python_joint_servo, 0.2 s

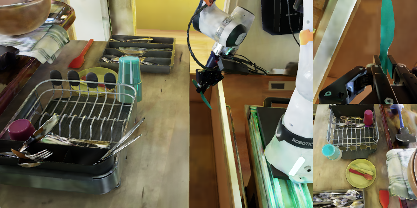R joints -31 19 -24 -146 73 148 -61, 262 -333 -45, 36 15 -92, 81 45 39, 14. Camera 339 601 636, 9 -77 -63, -99 -11 0
arm.servo_j([-0.542, 0.326, -0.423, -2.542, 1.272, 2.587, -1.062])
arm.gripper.move(0.014)

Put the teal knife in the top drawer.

arm.servo_j([-0.593, 0.497, -0.318, -2.443, 1.506, 2.600, -1.576])
arm.gripper.move(0.000)
